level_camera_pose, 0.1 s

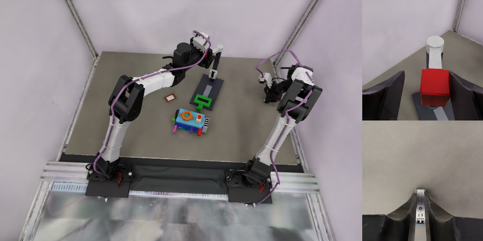R 488 852 611, -45 87 21, 45 2 89, 12. L 140 626 722, 71 0 70, 70 0 -71, 64. Camera 869, 1 87 49, 100 -2 0
R622713403455587521545502589012 L535657431571500570570500429064

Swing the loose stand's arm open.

R622713403455587521545502589000 L533658434574501567567500426064
